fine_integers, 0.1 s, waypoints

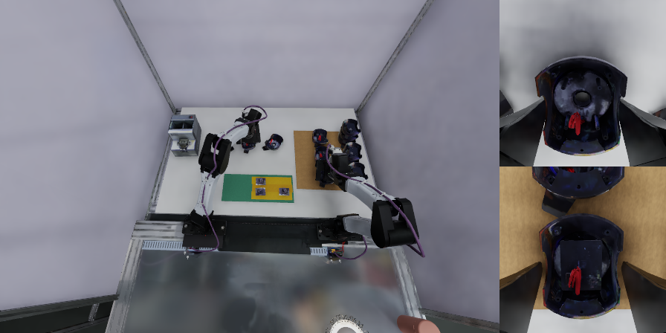R 273 -278 38, 62 -1 -78, -1 -100 1, 87. L 475 125 28, 47 8 -88, 14 -99 -1, 75. Camera -182 57 966, 47 5 -88, 4 -100 -3
27289,-27806,3830,29563,-105,10325,8730,47451,12486,2782,-29930,-2043,-7605,7535

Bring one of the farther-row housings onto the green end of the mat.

27202,-27820,8578,28995,-76,12414,8760,47278,12463,3592,-29894,-2042,-7807,6398
